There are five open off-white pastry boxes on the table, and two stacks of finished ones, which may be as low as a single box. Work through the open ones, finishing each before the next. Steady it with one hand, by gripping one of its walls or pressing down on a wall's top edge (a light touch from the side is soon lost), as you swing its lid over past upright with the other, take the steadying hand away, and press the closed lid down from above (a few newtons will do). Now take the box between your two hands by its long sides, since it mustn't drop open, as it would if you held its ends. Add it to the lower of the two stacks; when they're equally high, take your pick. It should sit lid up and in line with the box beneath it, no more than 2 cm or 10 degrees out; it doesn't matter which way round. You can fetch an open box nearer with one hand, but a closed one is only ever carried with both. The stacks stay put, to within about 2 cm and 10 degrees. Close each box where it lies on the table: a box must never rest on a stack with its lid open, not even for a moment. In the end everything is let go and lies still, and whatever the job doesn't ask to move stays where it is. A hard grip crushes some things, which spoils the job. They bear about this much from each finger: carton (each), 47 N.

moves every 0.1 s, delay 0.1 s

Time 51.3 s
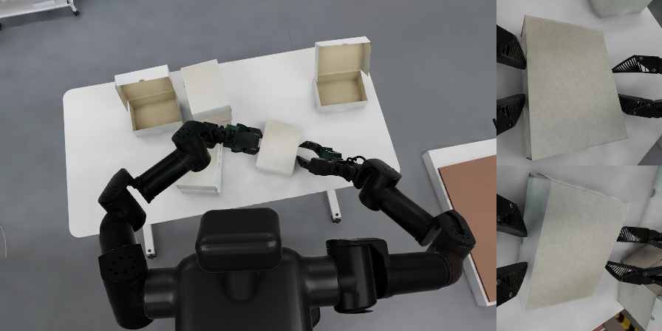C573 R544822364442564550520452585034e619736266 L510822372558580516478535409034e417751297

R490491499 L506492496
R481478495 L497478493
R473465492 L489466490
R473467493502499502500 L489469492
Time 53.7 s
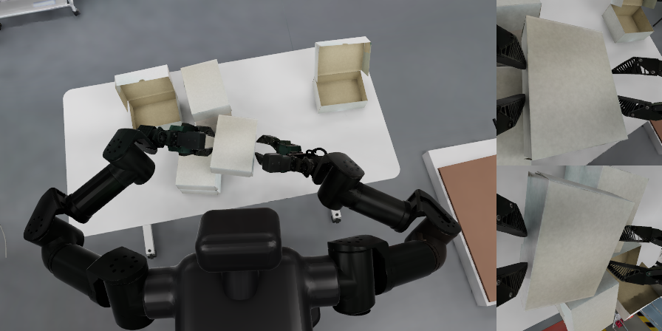C573 R505788356439565545512451586034e612742278 L470787360556580523489535407034e381735278

R458491487500495502500 L473495486500499499500
R458491487500495502500 L473495486500499500500
R457492487500495502500 L472495485500499500500
R458492488501495502500e470516515 L473495486500499499500
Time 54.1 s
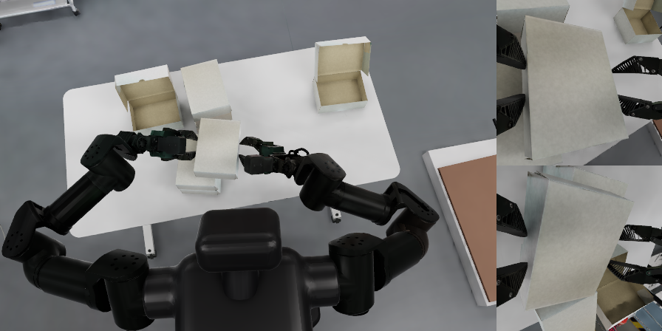C573 R492786353437565543509452587034e603748285 L457786356555580525492535407034e374728269

R463497488500496502500e473515511 L478500487
R468502489500497502500 L483504489500500499500
R472502490500497502500 L487505491
R476501491500497502500 L491504491
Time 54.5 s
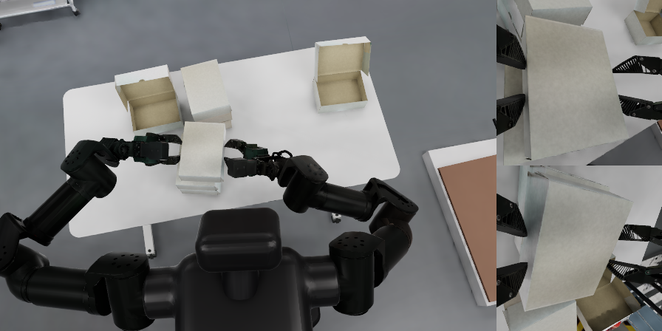C573 R480787351436565541507451587034e594753290 L445787353554580527494535407034e370722261

R483498493500497501500 L498501494
R488501494 L503503495499501498500
R490503496 L505505496
R491505495 L506506495
